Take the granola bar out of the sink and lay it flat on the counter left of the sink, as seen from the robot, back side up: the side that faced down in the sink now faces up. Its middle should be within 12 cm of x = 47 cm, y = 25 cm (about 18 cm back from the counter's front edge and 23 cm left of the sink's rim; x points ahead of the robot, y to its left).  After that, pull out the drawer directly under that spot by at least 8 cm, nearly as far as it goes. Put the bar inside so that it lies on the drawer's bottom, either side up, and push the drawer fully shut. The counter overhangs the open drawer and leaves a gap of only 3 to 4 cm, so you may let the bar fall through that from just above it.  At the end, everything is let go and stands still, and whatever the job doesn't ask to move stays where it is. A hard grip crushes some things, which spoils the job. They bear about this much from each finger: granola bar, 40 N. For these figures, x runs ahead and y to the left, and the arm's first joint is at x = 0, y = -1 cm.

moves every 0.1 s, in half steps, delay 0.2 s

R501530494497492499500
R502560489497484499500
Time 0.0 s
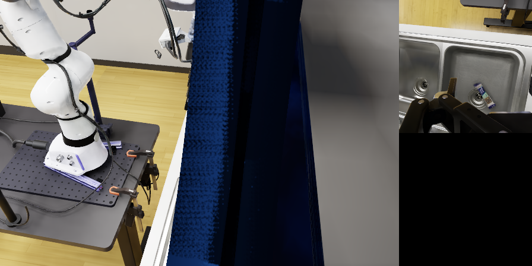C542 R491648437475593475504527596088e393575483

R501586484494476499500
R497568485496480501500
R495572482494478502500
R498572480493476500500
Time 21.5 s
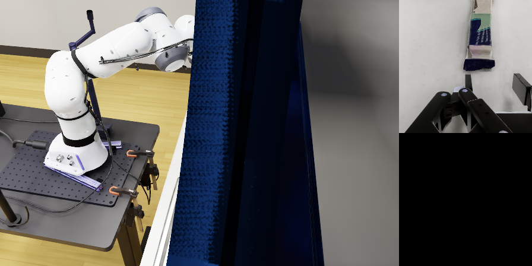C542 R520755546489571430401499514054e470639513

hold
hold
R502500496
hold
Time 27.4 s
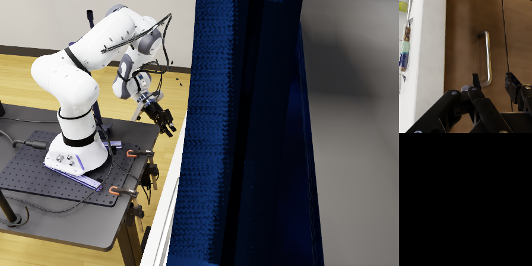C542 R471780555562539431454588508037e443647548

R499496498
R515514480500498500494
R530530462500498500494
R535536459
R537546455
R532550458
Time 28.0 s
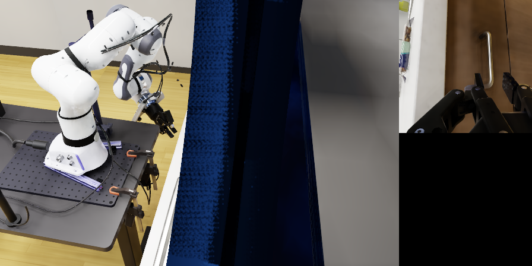C542 R474781552563537432454589507031e444648548

R528548464
R522544472
R519538478
R515534483
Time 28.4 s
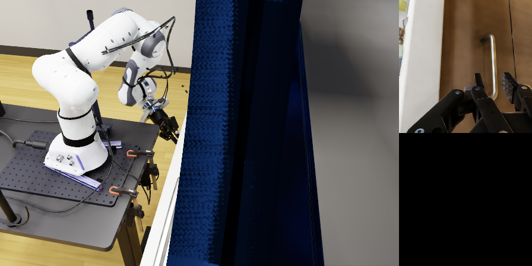C542 R479785546562537431454588506031e446650546

R514530485
R514528485
R514528485
R513528484
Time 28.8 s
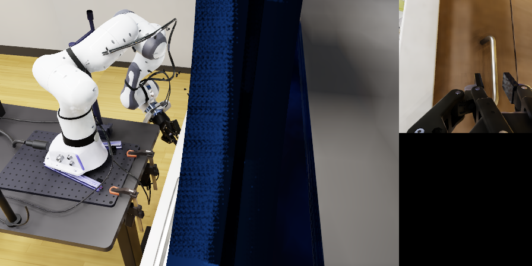C542 R481787544562537431454588506031e448651545

R510528486
R506526491
R504524495
R502522496
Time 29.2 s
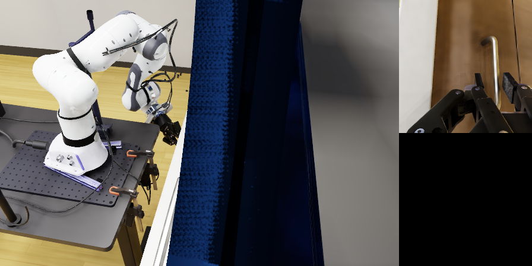C542 R482788542562537431454588506031e448651545

R502520499
R503520498
R503518498
R502512499
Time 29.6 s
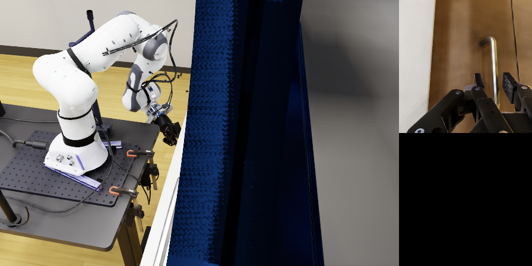C542 R482789542562538432453588507031e449651545

R501508502
R501502504
R502500506
R502500506
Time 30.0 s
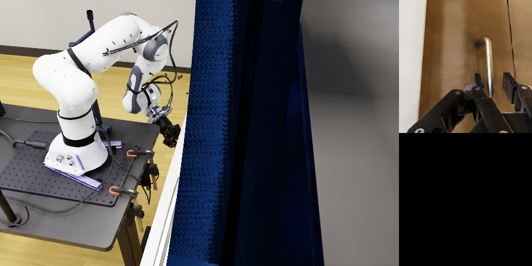C542 R482790541562539432453588508031e449652544

R502500506
hold
hold
hold
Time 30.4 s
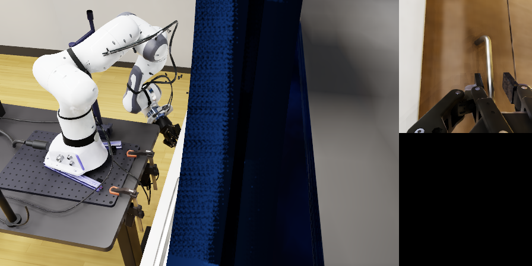C542 R482790542562539432454588509031e448652545

hold
R501498497498500501469
R499498498498500501469
R499498498498500501472
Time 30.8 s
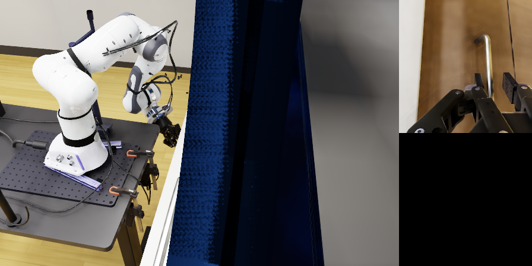C542 R482791542563539432454588508028e448653545

R499498498498500501481
R497502499499502503491
R497502499499502503492
R497502499499502503492
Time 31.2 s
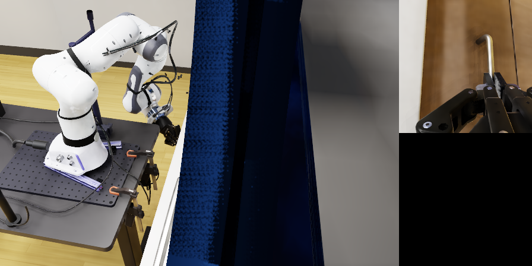C542 R483790542563538432454589508009e448653545

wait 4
R467502505
R439502510
R430502512
R415502515
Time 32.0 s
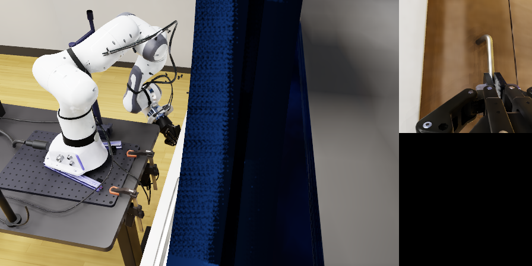C542 R482790542562538431454588508009e448653545

R411502515
R415502515
R426502512
R442502508
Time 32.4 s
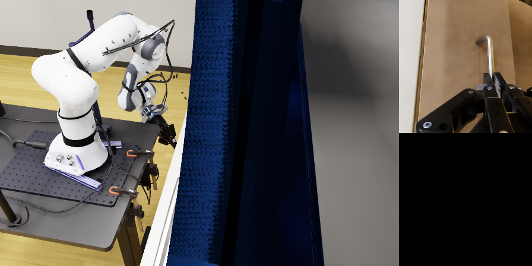C542 R472790544561539430452588507009e445653547

R452502508
R460502506
R463502506
R463502506
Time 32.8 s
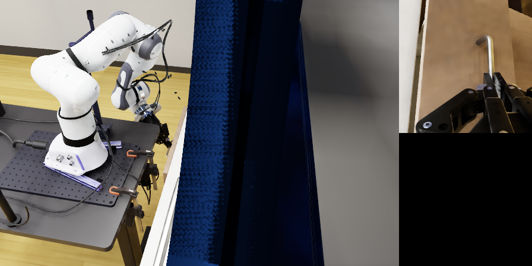C542 R467790545561539431452588507009e443653549

R465502505
R465502505
R463502506
R466502504
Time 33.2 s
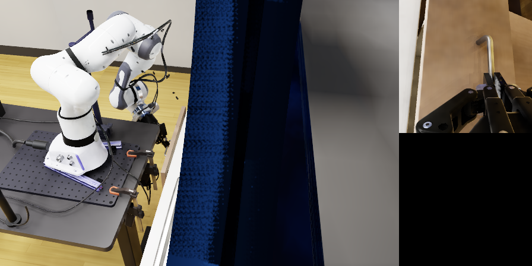C542 R464790545561539430452588507009e442653550

R471502503505498497492
R475502503505498497492
R480502502
R481502501
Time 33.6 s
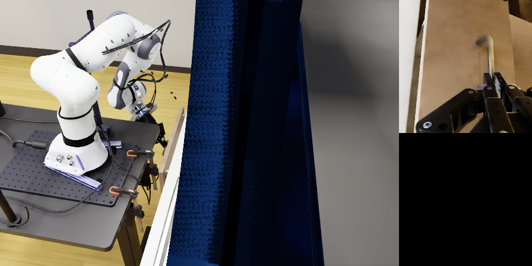C542 R462790545561539431452588507009e441654550

R481502501
R482502502
R488502501
R494502499
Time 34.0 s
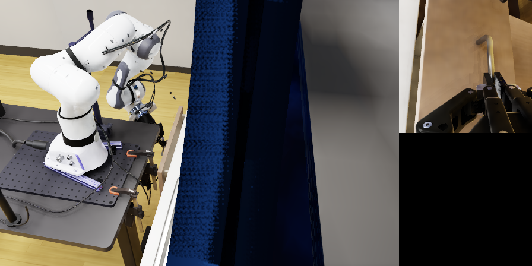C542 R461790546561539431452588508009e441654550

R494502499
R494502499
R494502499
R494502499
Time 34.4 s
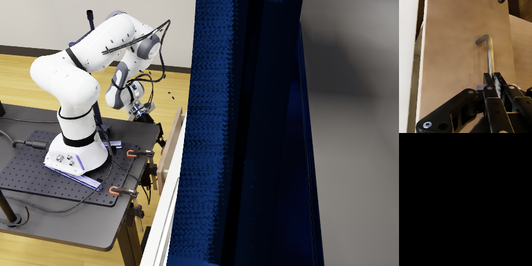C542 R461790546562539432453588508009e441654550

R494502499
R494502499
R494502499
R494502499
R494502499
R494502499500498500514
R494502499500498500513
R494502499500498500513
R506496498
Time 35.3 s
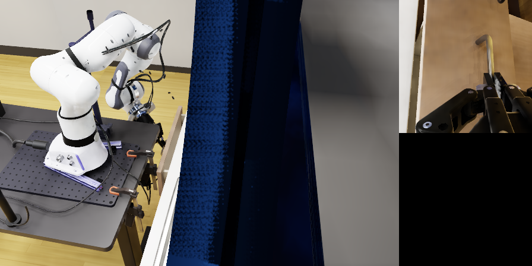C542 R459791546562540432453588509018e441654551

R511494498
R511494498
R511494498
R511494498
R511494498
R511494498
R511494498
R494468523501500504500
R479440551501500512500
